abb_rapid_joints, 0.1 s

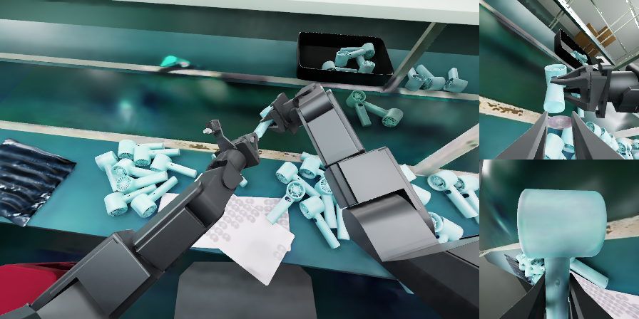R joints -31 4 21 -70 -64 -48 65, 632 -51 156, 23 60 -76, -49 -61 -62, 22. L joints 9 -13 -45 99 62 30 -2, 546 -1 201, 86 -42 -28, -13 -72 68, 26. Torso joints 29. Base. Camera 217 26 657, 50 0 -87, 0 -100 0
T_ROB_R: MoveAbsJ [-31.3,3.5,20.6,-70.4,-64.4,-48.4,64.8], vmax, fine, tool0;
T_ROB_R: g_MoveTo 22.1;
T_ROB_L: MoveAbsJ [9.1,-12.7,-44.7,99.3,61.6,30.1,-1.7], vmax, fine, tool0;
T_ROB_L: g_MoveTo 25.8;
Set_torso [28.8];
Set_base [0.0,0.0,0.0];

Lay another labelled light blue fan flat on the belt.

T_ROB_R: g_MoveTo 0.0;
T_ROB_L: MoveAbsJ [9.7,-12.3,-44.6,98.0,61.8,29.4,-1.5], vmax, fine, tool0;
T_ROB_L: g_MoveTo 22.1;
